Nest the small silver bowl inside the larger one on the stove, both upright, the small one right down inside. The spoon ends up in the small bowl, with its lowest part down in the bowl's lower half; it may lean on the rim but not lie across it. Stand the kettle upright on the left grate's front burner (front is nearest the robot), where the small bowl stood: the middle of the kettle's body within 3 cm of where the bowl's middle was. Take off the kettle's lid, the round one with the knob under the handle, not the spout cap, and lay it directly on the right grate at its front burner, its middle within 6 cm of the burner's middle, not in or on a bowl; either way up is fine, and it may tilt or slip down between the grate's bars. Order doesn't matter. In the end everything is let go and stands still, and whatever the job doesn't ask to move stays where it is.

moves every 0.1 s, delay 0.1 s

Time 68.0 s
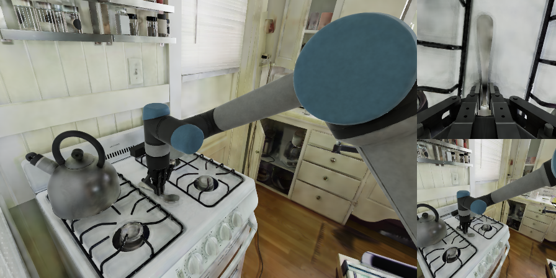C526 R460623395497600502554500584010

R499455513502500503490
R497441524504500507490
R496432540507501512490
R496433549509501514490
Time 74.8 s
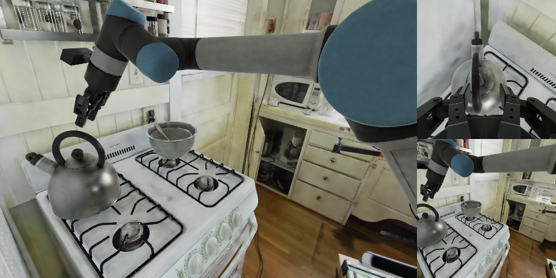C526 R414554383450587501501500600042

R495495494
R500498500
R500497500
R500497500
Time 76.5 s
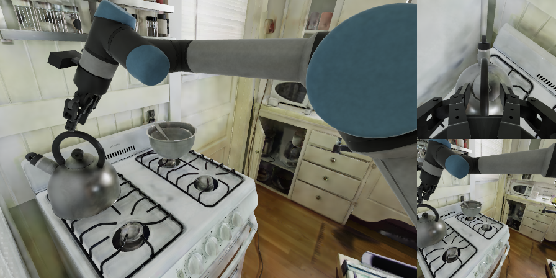C526 R410558381450587500500500600042

R487526499
R493516500
R496511500
R498506500
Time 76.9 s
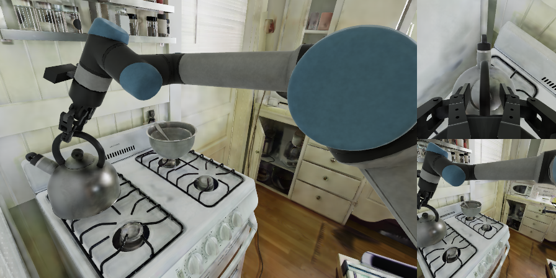C526 R406564381450587500499500600042

R499506500
R500505500
R499506500
R499504500
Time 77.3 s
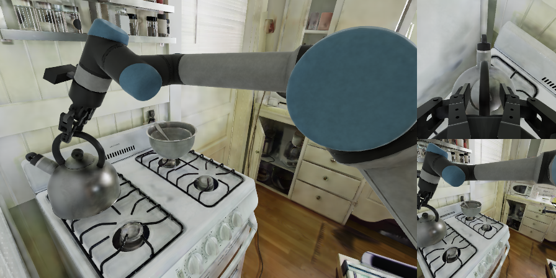C526 R406565381450587500500500600042

R500503500
hold
hold
hold
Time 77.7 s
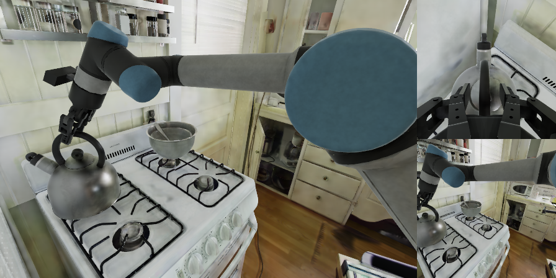C526 R406566381450587500500500600042

hold
R500499500500500500460
R500499500500500500460
R500500500500500500460
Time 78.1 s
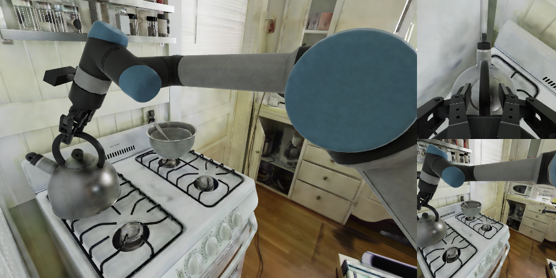C526 R406566381450587500500500600033

R500500500500500500475
R500500500500500500486
R500500500499500500486
R500500500500500500486
hold
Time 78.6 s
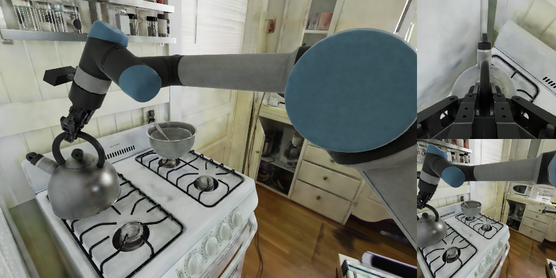C526 R406566381450587499500500600014

hold
hold
hold
R502491499
R504482498
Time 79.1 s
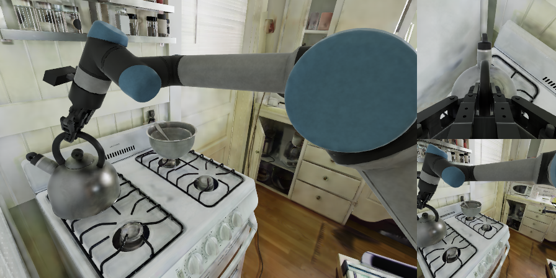C526 R406566381450587500500500600014

R515472492500497500490
R524466487500494501490
R544472477500487501490
R557481470500482501490
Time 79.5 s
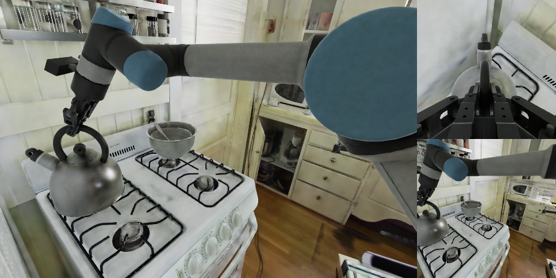C526 R413558376451587496493501600014

R568490465501478501490
R569491464501478501490
R559497470501481501490
R550501474500485501490
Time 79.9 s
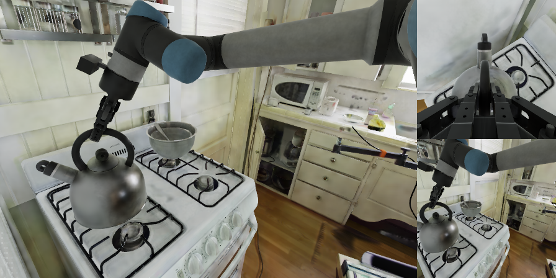C526 R434557364454587484469501595014

R529508486500491501490
R516512492500496501490
R503508500
R501502500
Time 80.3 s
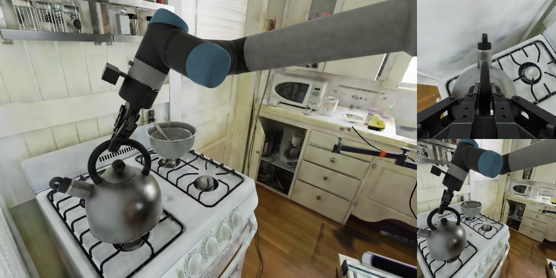C526 R445561359456587479459501591014

R500496501
R500496501
R500496501
R500497500
R499498500
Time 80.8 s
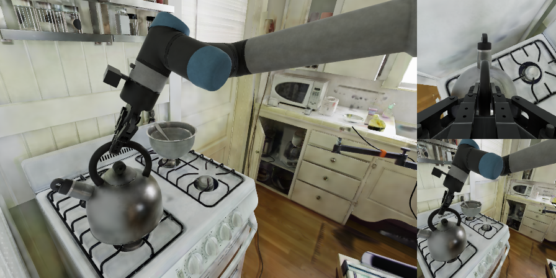C526 R445561359455587479459501591014

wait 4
R500503500
R500507500
R501510500
R501511500500499500490
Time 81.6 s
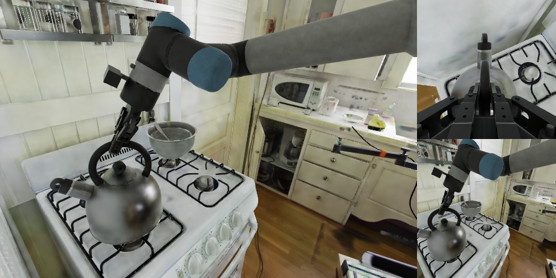C526 R445562359455587480459500591014

R501512500
R501513500
R501511501
R501508501
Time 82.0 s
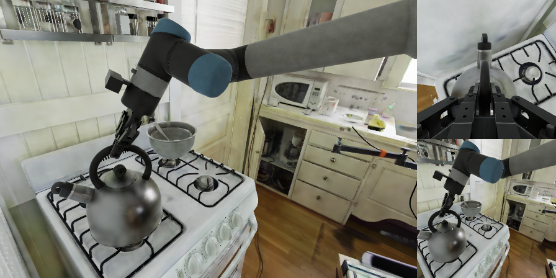C526 R445564359454587480458500591014

R500506501
R500505500
R500504500
R501502500
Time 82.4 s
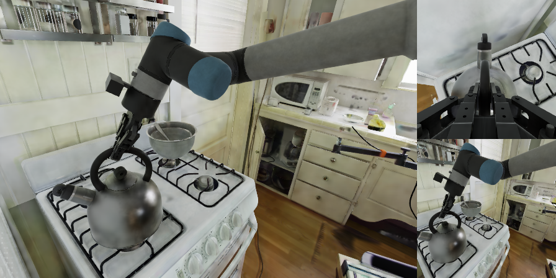C526 R445565359455587479459500591014

hold
hold
hold
hold
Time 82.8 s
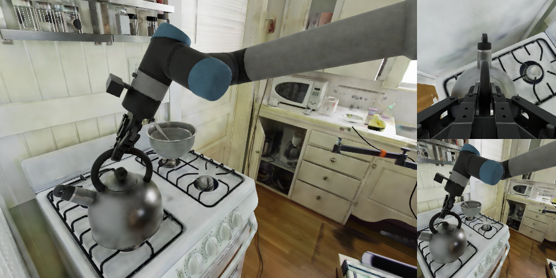C526 R445566359455587479459500591014

R500500500499500500530
R500500500499500500530
R500500500500500500530
R500500500500500499520
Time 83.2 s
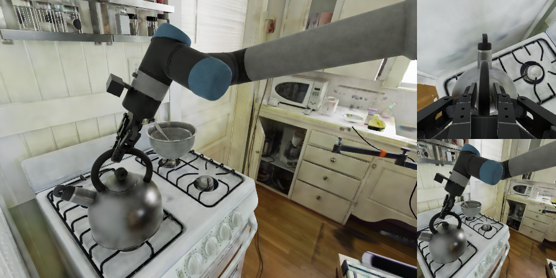C526 R445566359455587479459501591036

R500500500500500499508
hold
hold
hold
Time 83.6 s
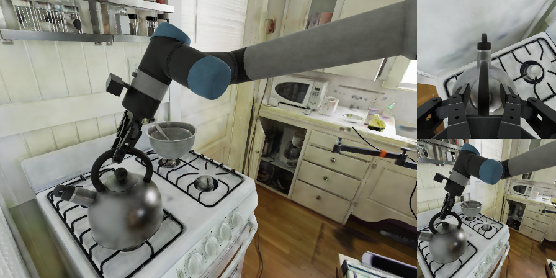C526 R445566359455587479459501591044

R505491502
R509481505
R517467507501503501500
R520460507501506503500
R518469500502517507500
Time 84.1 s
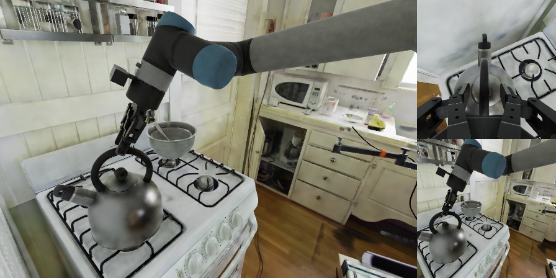C526 R449559360455587480460501592044

R512484493503526510500
R508496486503533512500
R507497485503534512500
R507499484503534512500
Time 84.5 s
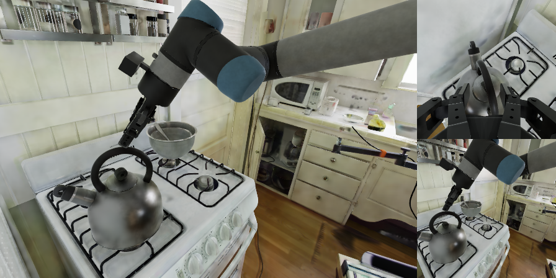C526 R453554358442581499491494599044

R507499484504534512500
R507502484504534512500
R506504485504534513500
R503514487503535513500
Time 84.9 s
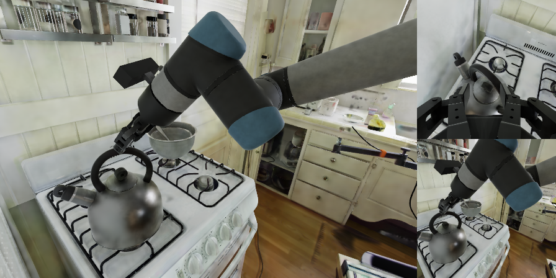C526 R455554353436571530534491594044

R500522489503534513500
R496533493503533511500
R494538495503531511500
R493535498502524508500
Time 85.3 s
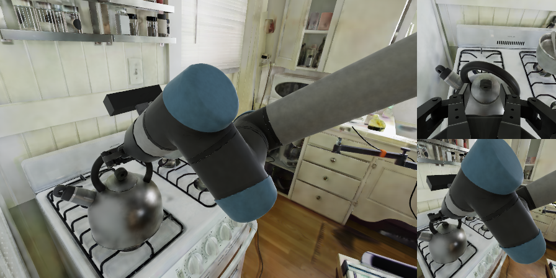C526 R454564349447559561574497567044

R494528499502518506500
R496513500501509503500
R498506500500504501500
hold
